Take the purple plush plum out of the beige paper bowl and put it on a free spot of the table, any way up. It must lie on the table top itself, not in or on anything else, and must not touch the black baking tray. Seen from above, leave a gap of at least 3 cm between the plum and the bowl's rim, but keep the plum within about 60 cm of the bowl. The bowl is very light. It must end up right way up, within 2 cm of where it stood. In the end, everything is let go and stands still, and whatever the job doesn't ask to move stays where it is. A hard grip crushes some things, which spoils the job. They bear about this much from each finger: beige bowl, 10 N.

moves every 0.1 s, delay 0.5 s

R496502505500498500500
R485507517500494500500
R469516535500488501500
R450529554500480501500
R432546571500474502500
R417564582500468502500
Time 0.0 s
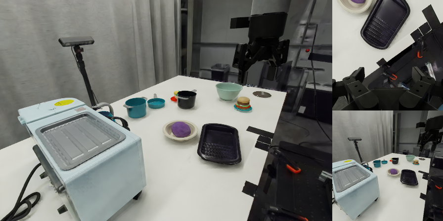C527 R559536361504600498596497528085

R432555566500474502500
R427569567500471502500
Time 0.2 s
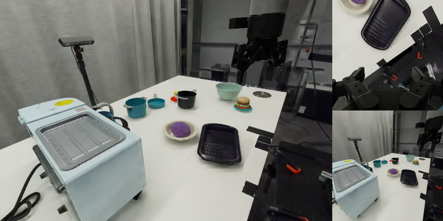C527 R557537363504600498595497530085

R424581564500470502500
R440567549500476501500
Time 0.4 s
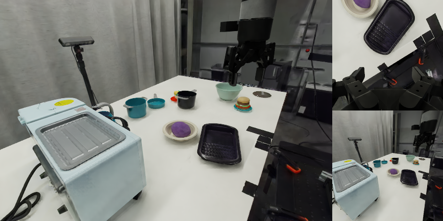C527 R551541370504600498592497538085

R438578547500475501500
R441581542501475501500
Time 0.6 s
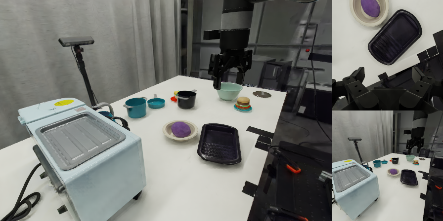C527 R539550382503600499585498552085

R445581536501476501500
R456569528500480501500
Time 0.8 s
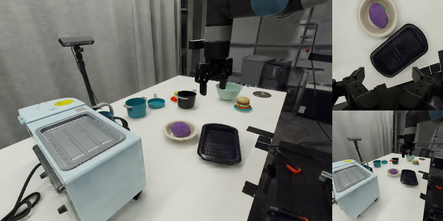C527 R530558390502600499578499562085

R470549518500487501500
R482530509500492501500
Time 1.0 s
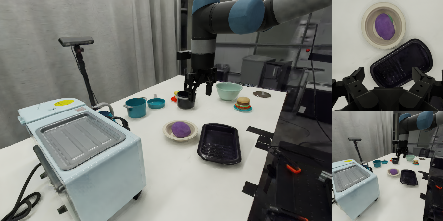C527 R523567395502600500572499570085

R491517504500496500500
R496509501
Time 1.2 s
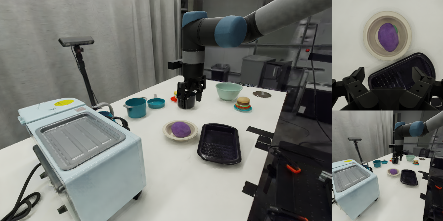C527 R517574399501600500566499575085

R498505500
R499503499
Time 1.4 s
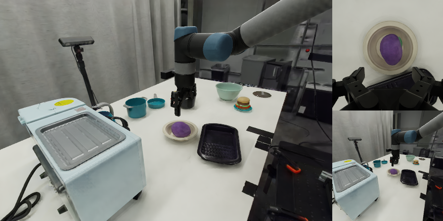C527 R512582403501600500560499580085

hold
hold
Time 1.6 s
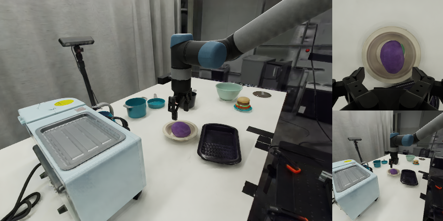C527 R511585404500600501558499582085

hold
hold
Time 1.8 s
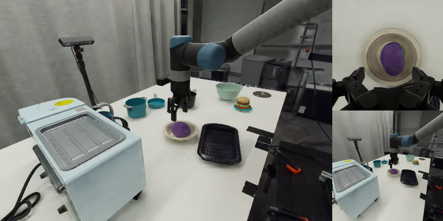C527 R510586404500600501557499582085

hold
R502505502500499500500
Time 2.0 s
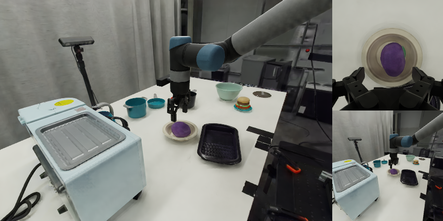C527 R510586404501600500557499582085

R503511503500498500500
R504516505500496500500
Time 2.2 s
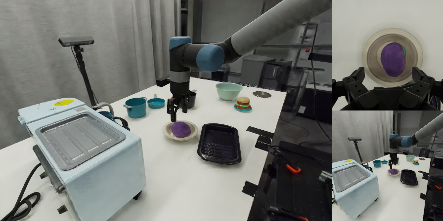C527 R510586404501600500557499582085

R504517504499496500500
R505520505499496500500
R505521505499496500500
R505523505499495500500
R505523504500495500500
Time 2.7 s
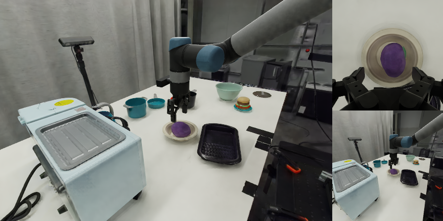C527 R510588404501600501556499583085

R504524503500496500500
R503525502500497500500
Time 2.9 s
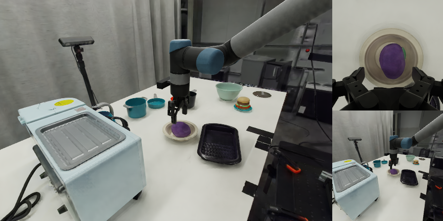C527 R510590405501600500554499584085

R503525502
R503523501
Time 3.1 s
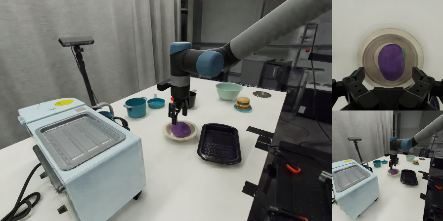C527 R511593405501600500552499585085

R503523501
R503523500
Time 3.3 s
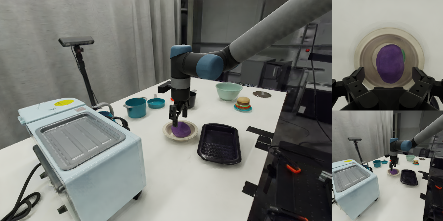C527 R511595406501600500550499586085

R502518500499500500460
R502512500499500500460
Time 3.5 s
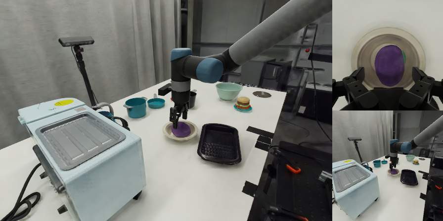C527 R511598406500600500549499587085

R502507500499500500460
R502504500
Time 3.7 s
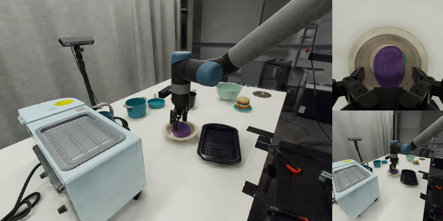C527 R511600406500600501549499587085

R502502500500500500460
R502501500500500500460
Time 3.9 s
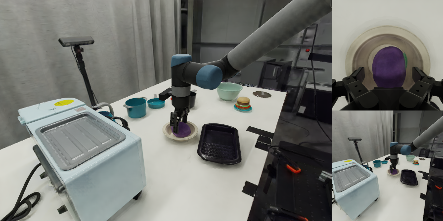C527 R511603406500600500549499587085

R501492497500500500460
R500484494500500500460
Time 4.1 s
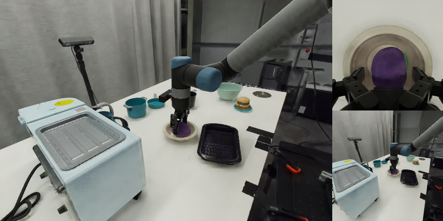C527 R511604406500600500549500587072

R497470482500500500460
R493459472
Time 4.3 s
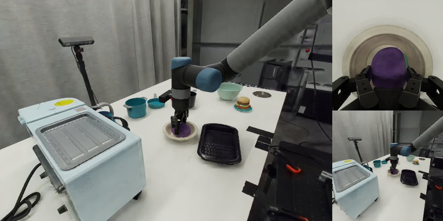C527 R511604406500600500549500587052

R490453461
R488451454
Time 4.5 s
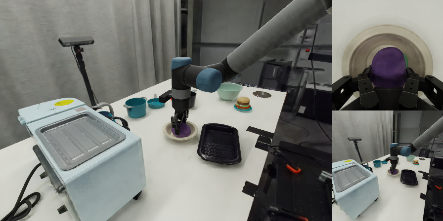C527 R512604406500600500549500587052

R489458456
R490465460
